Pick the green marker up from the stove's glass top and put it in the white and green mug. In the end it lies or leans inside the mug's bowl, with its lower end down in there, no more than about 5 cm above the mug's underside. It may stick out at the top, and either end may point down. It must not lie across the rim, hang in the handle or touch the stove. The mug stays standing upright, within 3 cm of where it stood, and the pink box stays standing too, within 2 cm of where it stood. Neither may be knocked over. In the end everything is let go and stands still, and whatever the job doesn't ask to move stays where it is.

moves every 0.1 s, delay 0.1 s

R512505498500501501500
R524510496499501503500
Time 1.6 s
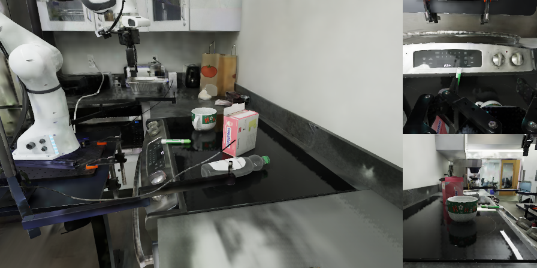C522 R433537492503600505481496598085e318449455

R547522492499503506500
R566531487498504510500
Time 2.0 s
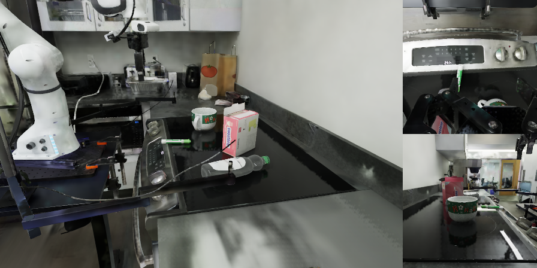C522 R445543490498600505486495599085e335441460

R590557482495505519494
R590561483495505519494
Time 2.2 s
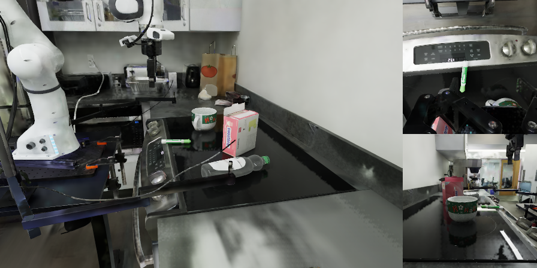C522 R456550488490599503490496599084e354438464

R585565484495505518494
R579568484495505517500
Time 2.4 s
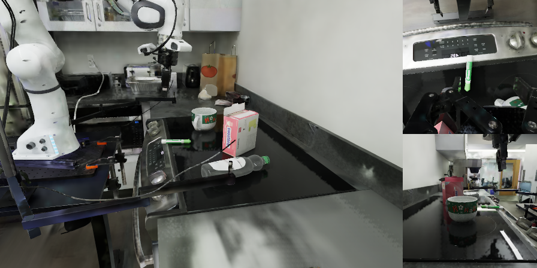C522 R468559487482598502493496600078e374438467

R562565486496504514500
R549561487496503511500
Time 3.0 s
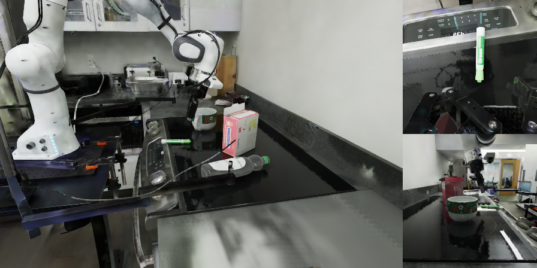C522 R483584484468595501497498600078e406451471

R505498495
R505496495
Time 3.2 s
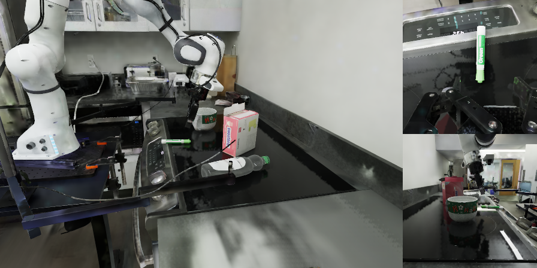C522 R484584484468595501497498600078e407452471

R503497494
R502497494
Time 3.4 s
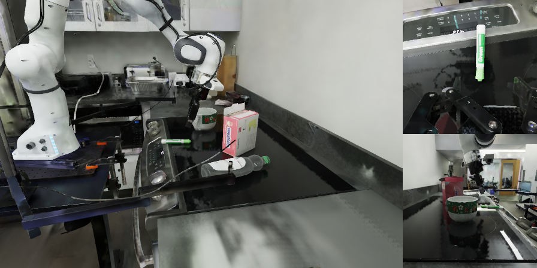C522 R484584484469595500497499600078e407452471

R501498495
R500498496
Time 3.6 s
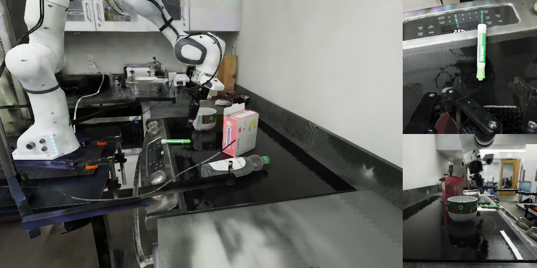C522 R485584483469595500497499600078e407452471

R500498498
hold
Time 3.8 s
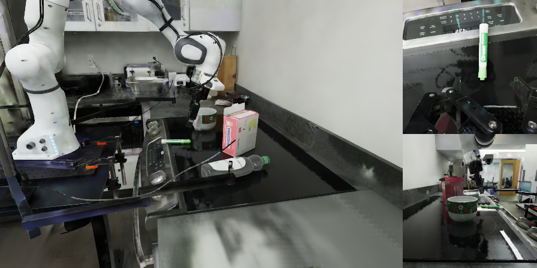C522 R485583482469595499497499600078e407452471

hold
hold
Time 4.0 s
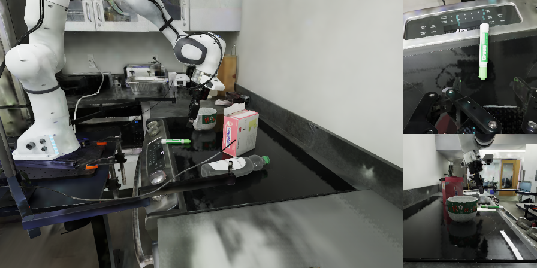C522 R485583482469595499497500600078e407451471

hold
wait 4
R498500501
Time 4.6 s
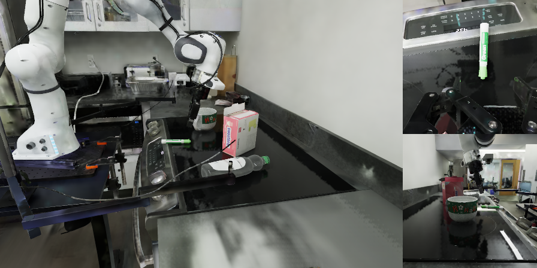C522 R485583483469595499496499600078e407451471

R498501501
R498501501
R498501500
R498501500
R498501500
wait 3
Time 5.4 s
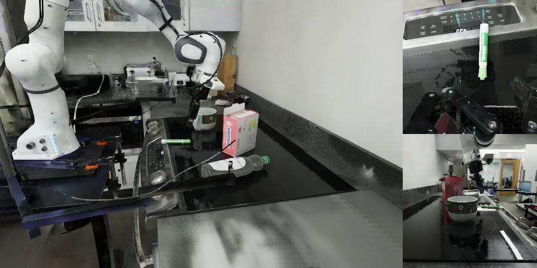C522 R485583483469595499496499600078e407451471

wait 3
R497509500
R494519500500501500500
R490534501500502500487
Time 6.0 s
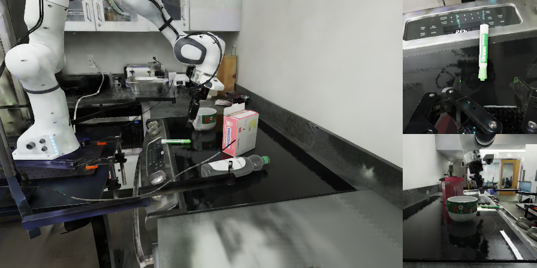C522 R483585482469595499496500600077e407451471

R488546501500503500487
R489548502500503500488
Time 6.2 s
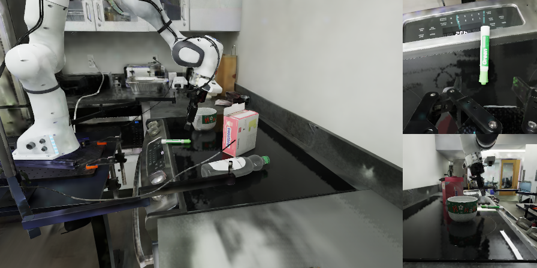C522 R481590482469595499497500600066e408452471

R491546502
R496536503
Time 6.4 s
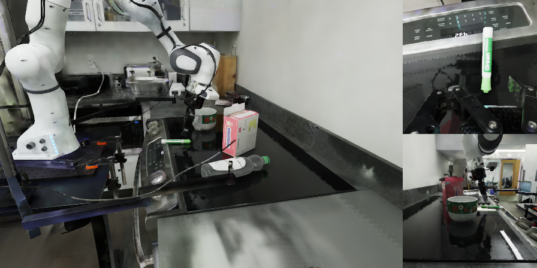C522 R479595482469595499497500600064e409453471

R499527503
R502517503
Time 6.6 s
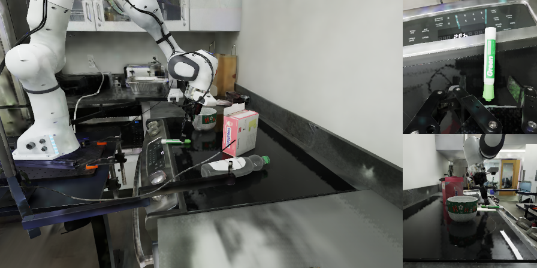C522 R478600482468595499497500600064e411455472

R504510503
R505507503
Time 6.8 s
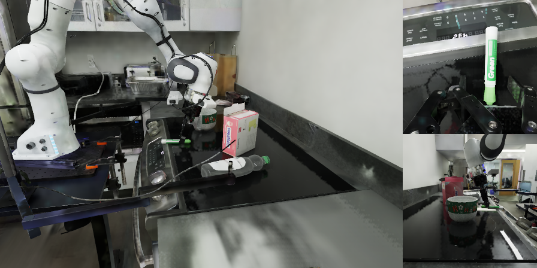C522 R477601482469595499497500600064e412455472

R505506503
R505506503500503500460
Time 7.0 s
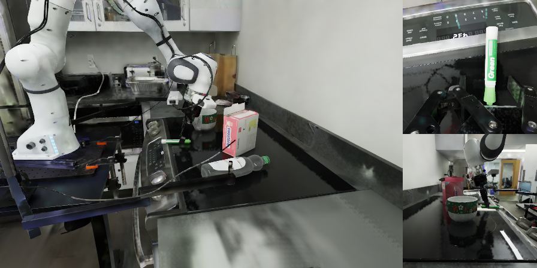C522 R478601482469595499497500600064e412455472

R504506503500503500460
R504506503500502500460
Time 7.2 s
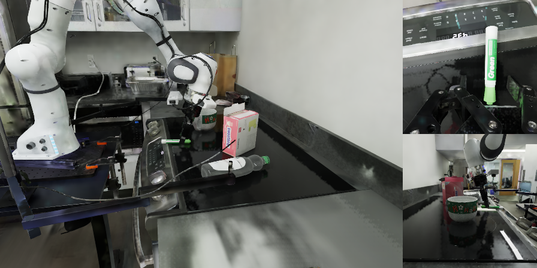C522 R478601482469595499498500600048e412455472

R504505503501502500460
R504504503501501500460
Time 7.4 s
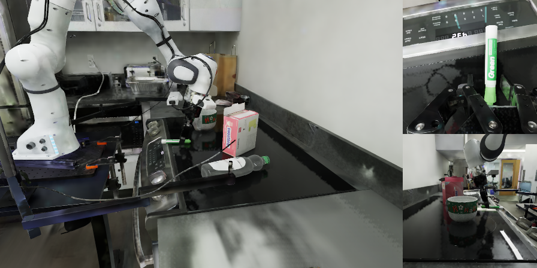C522 R478602482469595499499500600029e412456472

R504502503501501500466
R503500502500500500475
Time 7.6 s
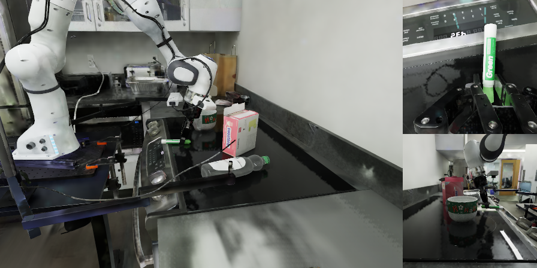C522 R478602482469595500499500600017e413456472

R502499501500500500483
R500499501500500500483
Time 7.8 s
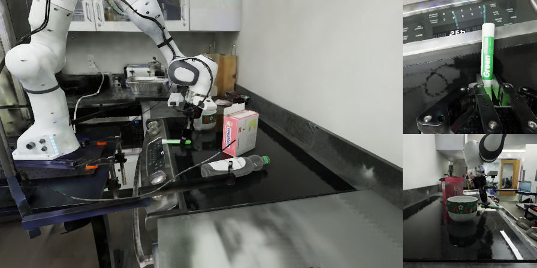C522 R479602483469595500499500600017e413456472

R499499501500500500483
hold
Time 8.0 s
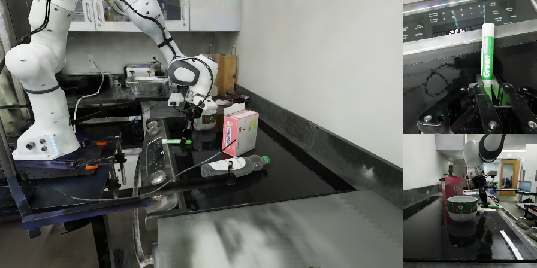C522 R479602483469595500499500600017e413456472

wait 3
R503487504
R506475508
R513452517499502496490
R518431524497505491490
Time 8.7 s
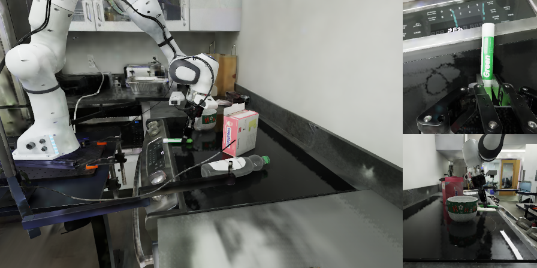C522 R483597486472596500500500600017e411455473

R520417529495510481490
R518412530492514474490
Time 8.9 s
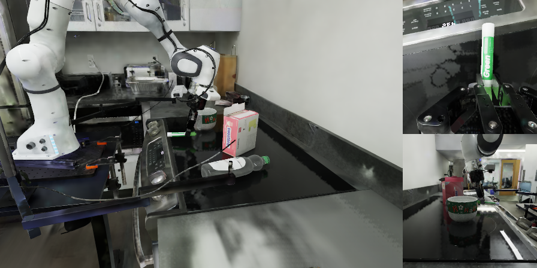C522 R487589490477597500504501600017e407452474

R514417526490516468490
R509426522488516465490
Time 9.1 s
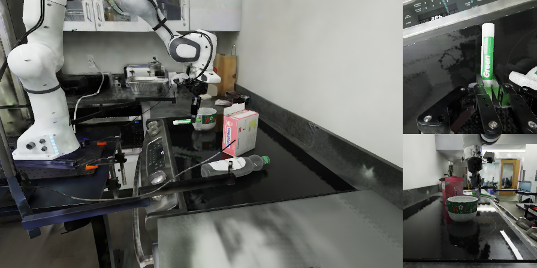C522 R492576497492600498513504599017e399447474

R507437523488517464490
R508443525489517463490
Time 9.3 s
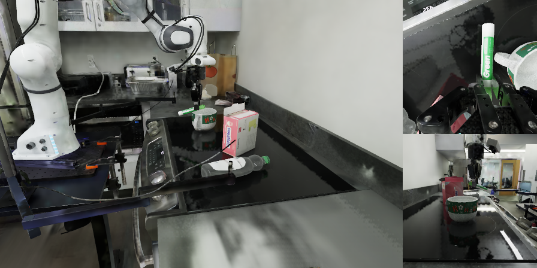C522 R495566501510599491523507597017e390443474

R512460531491516465490
R509476524494512474490
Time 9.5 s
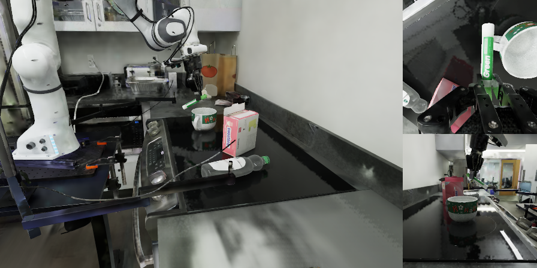C522 R498557508530594482535506594017e385441474

R514488530494511476490
R513495520496508482490
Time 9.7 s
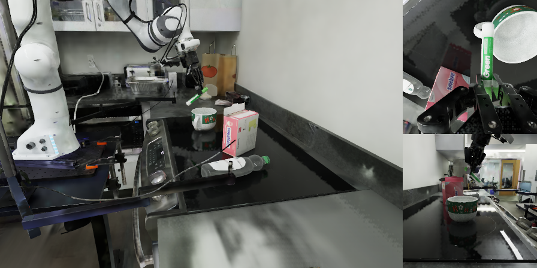C522 R499555512537590479540505592017e384441475

R525503524495507482490
R537510527495507482490
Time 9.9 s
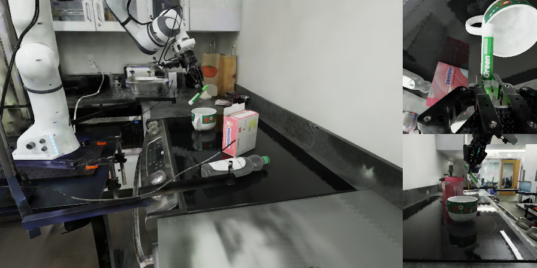C522 R501555516546585476545501589017e385442477

R541510523495506486490
R539508518496504491490
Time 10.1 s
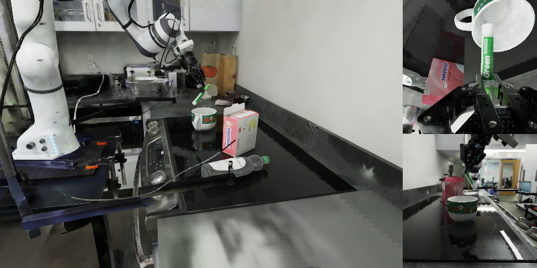C522 R506557521551582473548499588017e390444480

R530503509496502495490
R521498502496501496490
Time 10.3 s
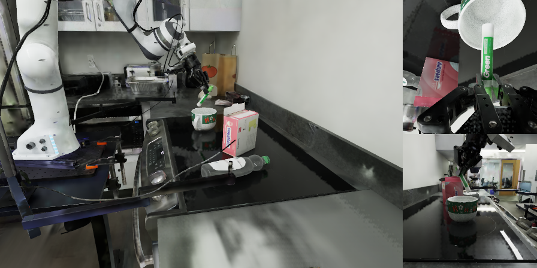C522 R509558523552581473549498587017e393445482

R513496497496500497490
R508496495496500497490
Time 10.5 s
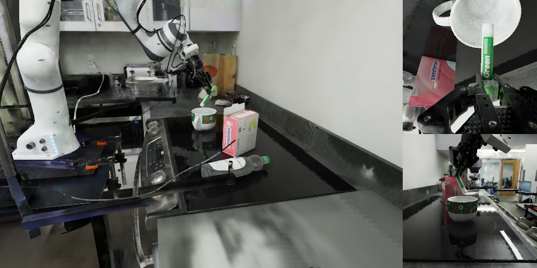C522 R511558523552581473549498587017e394446483

R505496495496499498490
R505497495496499498490
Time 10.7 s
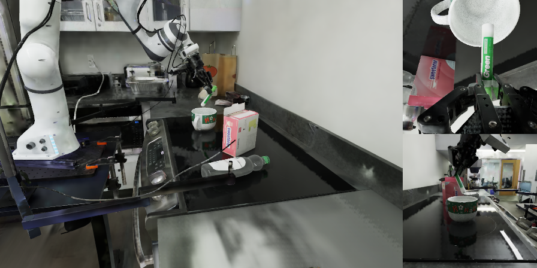C522 R511558523553580472549498587017e394446483

R504498496497499499490
R503499498
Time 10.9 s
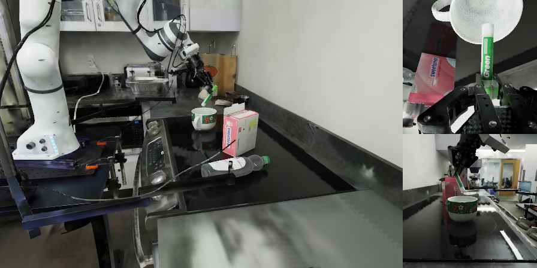C522 R511557522553579471549499587017e394446483

hold
hold
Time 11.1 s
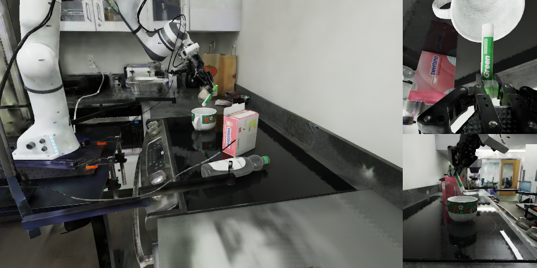C522 R512557522554579470549500587017e394446483

hold
hold
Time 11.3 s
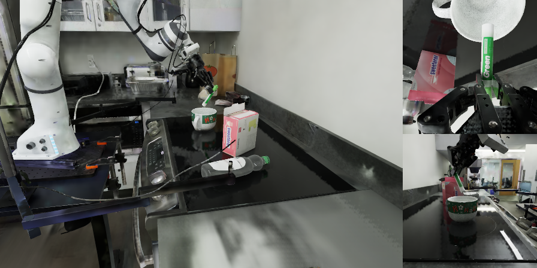C522 R512557522554579470549500587017e394446483

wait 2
R497512501
R495524502
R492543504
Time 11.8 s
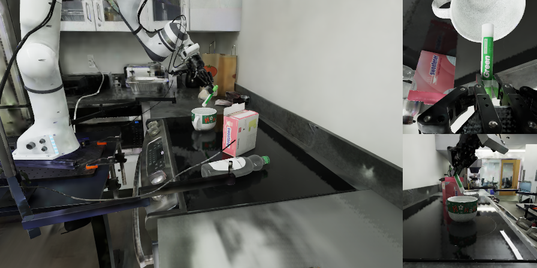C522 R512559522554579470549500587017e395447484

R489557505
R489558505
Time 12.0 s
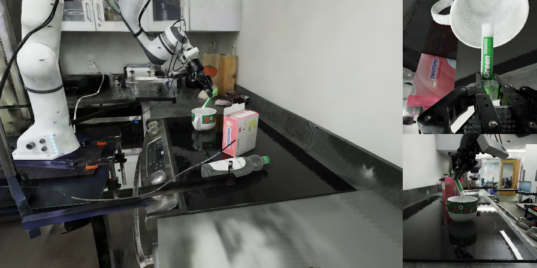C522 R510568523554578468549502587017e399449486

R490554505
R493539503
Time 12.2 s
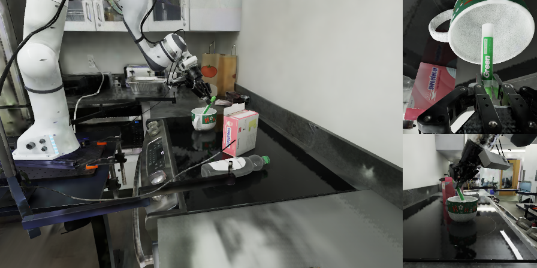C522 R509576523553578468549502587017e402452488

R496527503
R499513503
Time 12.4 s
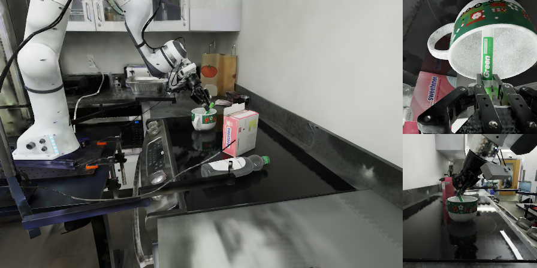C522 R508581523553579468549502587017e403453489

R501505503
R501501503503499499521
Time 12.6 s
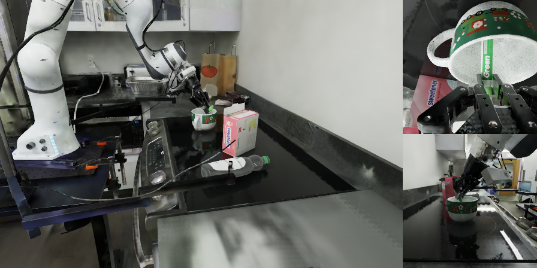C522 R508581523553578468549502587017e404454490

R501500503503499499521
R500501503503499500521
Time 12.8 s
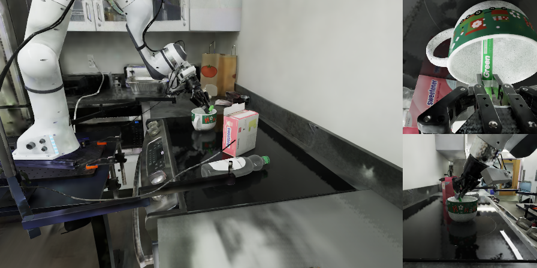C522 R508581524554578469549501587028e404454490

R499501501502500500514
R498501500501500500505
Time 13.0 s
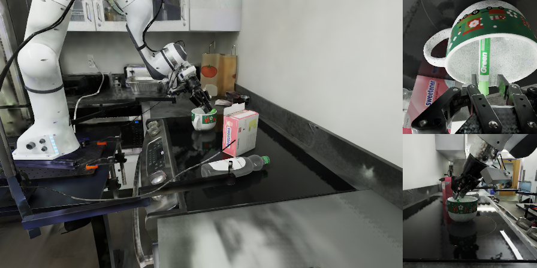C522 R509581524554579470549500587038e404454490

R498501500
R497501500
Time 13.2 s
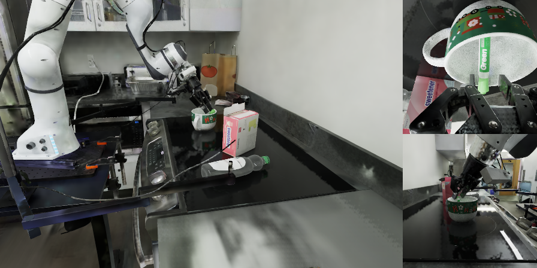C522 R509581524554579470549500587038e404454490

R497501499
R498501499
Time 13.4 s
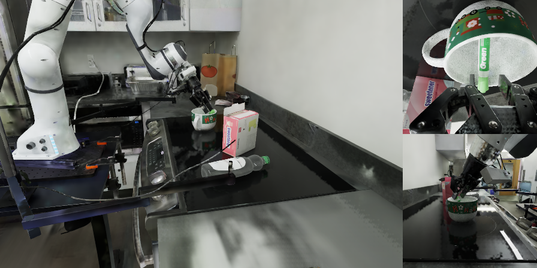C522 R509581525554579470549500587038e404454490

R498501498
R498500499
R499500499
R498489501
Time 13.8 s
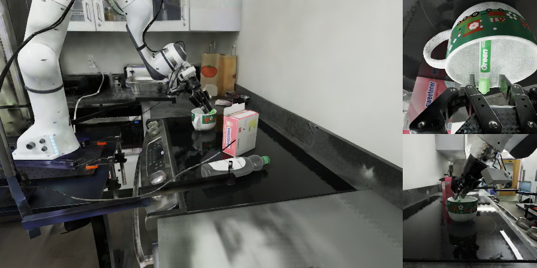C522 R508582524554579470549500587038e404454490

R496479502
R495458502
R493441502
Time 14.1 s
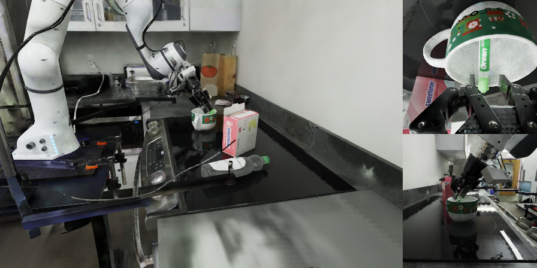C522 R509579525555578471549499587038e402453489

R491435500
R488436497498500503500
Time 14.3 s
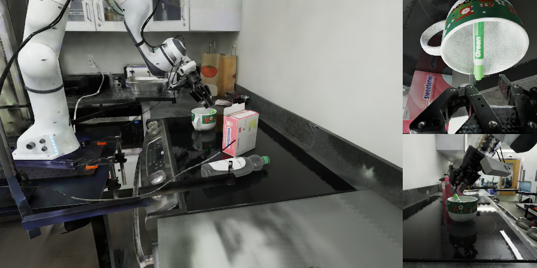C522 R510568526556578472549497587038e398449487

R486450495498500503540
R486464494497500504540
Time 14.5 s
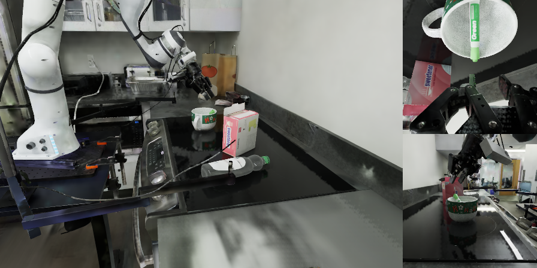C522 R510561527557578472548496587040e395447485

R487480494497500504540
R488491494497501504536
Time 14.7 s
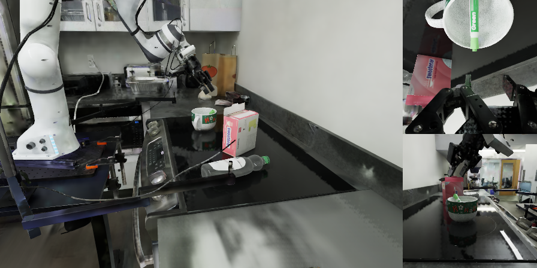C522 R509557526557577472548496588057e393446484

R489496495498501504527
R490498496498501504518
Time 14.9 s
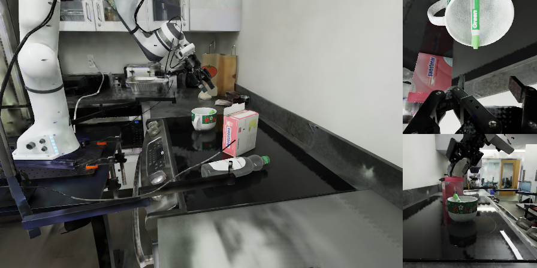C522 R509557526557577471548497587075e392445484

R491497497498501504510
R491496497498501504500
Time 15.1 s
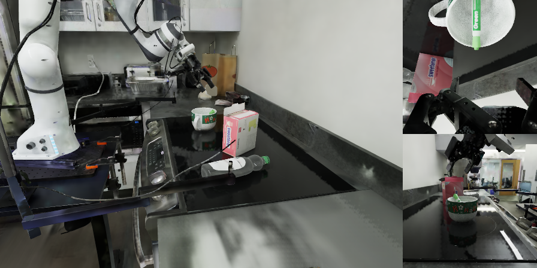C522 R508557526556578471549497587084e392445484

R493496497499500503500
R496496498
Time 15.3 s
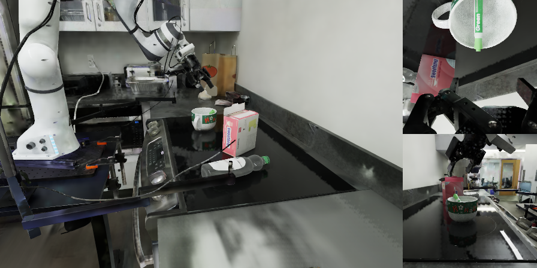C522 R507557526554578470549499587084e392445483

R498497497
R499499497
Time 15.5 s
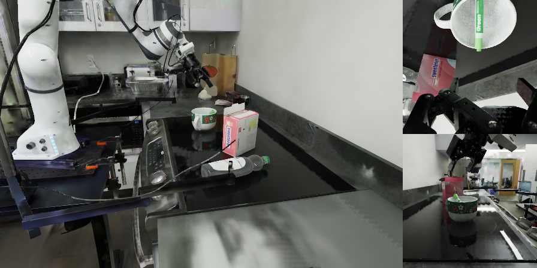C522 R507556525554579470549500587084e391445483

hold
hold
